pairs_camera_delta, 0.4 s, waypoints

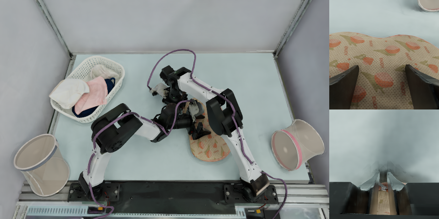R 74 2 1095, -7 47 88, 41 -79 45, 14. L 176 63 996, 97 -8 25, 21 78 -59, 78. Camera 963, -2 -51 -86

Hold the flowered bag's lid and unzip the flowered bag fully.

R: position x=-1 y=+2 z=-4 rotation rx=-0.6 ry=-0.5 rz=+0.0 grip=-1 | L: position x=-8 y=+22 z=+19 rotation rx=-2.8 ry=-3.7 rz=+2.3 grip=+1
